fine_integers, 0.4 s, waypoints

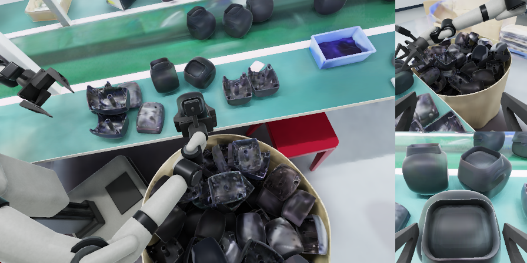R 575 -150 105, 44 84 -31, 88 -47 0, 89. L 259 60 248, 26 -95 -19, -96 -25 -9, 89. Camera 408 -480 752, 18 36 -92, 77 -63 -10
57504,-15003,10496,-18406,-11036,-13294,8919,25943,6044,24816,15273,-12740,13506,8935

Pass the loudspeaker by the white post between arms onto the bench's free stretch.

55869,-18549,15286,-18497,-11045,-13143,9000,25945,6042,24845,15292,-12751,13453,9000
